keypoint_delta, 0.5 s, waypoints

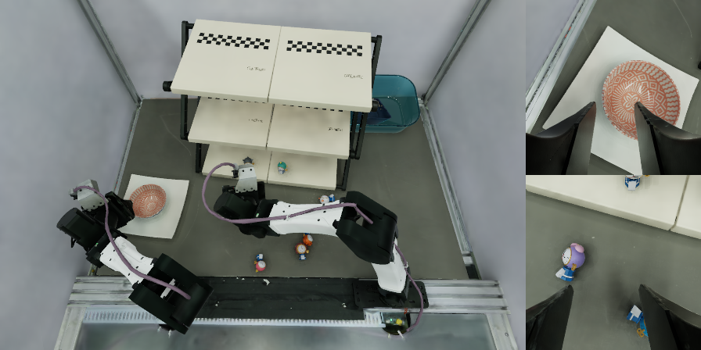R -86 877 408, -17 56 81, 98 8 16, 67. L -440 835 375, -18 43 89, 92 -25 31, 40. Camera 958, -3 87 49, 100 3 0

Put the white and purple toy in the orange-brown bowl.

R447514510511495507501481509 L499501499495503498503500500
